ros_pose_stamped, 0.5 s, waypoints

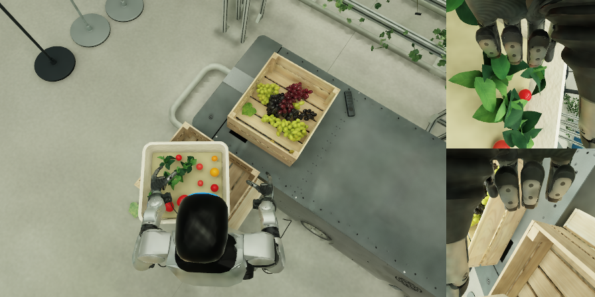R 252 -178 230, 73 62 -28, 45 -74 -50, 82, tips -9 42 142, -4 152 140, -20 81 88, -31 83 81, -48 89 76. L 273 177 256, 81 -58 -10, 39 66 -65, 79, tips -2 44 144, -5 146 141, 11 85 89, 24 88 82, 39 94 78. Camera 19 -35 1418, 29 0 -96, 2 -100 1
right_pose: {position: {x: 0.2518, y: -0.1781, z: 0.2303}, orientation: {x: -0.796, y: -0.065, z: -0.489, w: 0.351}}
right_gripper: {position: 0.0820}
right_thumb: {thumb_x: -0.0094, thumb_y: 0.0420, thumb_z: 0.1415}
right_index: {index_x: -0.0035, index_y: 0.1521, index_z: 0.1399}
right_middle: {middle_x: -0.0199, middle_y: 0.0806, middle_z: 0.0882}
right_ring: {ring_x: -0.0310, ring_y: 0.0826, ring_z: 0.0805}
right_little: {little_x: -0.0481, little_y: 0.0889, little_z: 0.0764}
left_pose: {position: {x: 0.2731, y: 0.1774, z: 0.2559}, orientation: {x: -0.032, y: 0.740, z: -0.414, w: 0.530}}
left_gripper: {position: 0.0790}
left_thumb: {thumb_x: -0.0023, thumb_y: 0.0443, thumb_z: 0.1439}
left_index: {index_x: -0.0049, index_y: 0.1464, index_z: 0.1413}
left_middle: {middle_x: 0.0108, middle_y: 0.0845, middle_z: 0.0895}
left_ring: {ring_x: 0.0240, ring_y: 0.0877, ring_z: 0.0824}
left_little: {little_x: 0.0394, little_y: 0.0944, little_z: 0.0785}

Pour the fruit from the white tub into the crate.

right_pose: {position: {x: 0.2696, y: -0.1118, z: 0.2408}, orientation: {x: -0.856, y: -0.090, z: -0.375, w: 0.344}}
right_gripper: {position: 0.0729}
right_thumb: {thumb_x: -0.0116, thumb_y: 0.0469, thumb_z: 0.1425}
right_index: {index_x: -0.0072, index_y: 0.1466, index_z: 0.1426}
left_pose: {position: {x: 0.2752, y: 0.2387, z: 0.2697}, orientation: {x: 0.018, y: 0.855, z: -0.316, w: 0.410}}
left_gripper: {position: 0.0730}
left_thumb: {thumb_x: -0.0012, thumb_y: 0.0475, thumb_z: 0.1443}
left_index: {index_x: -0.0034, index_y: 0.1430, index_z: 0.1423}
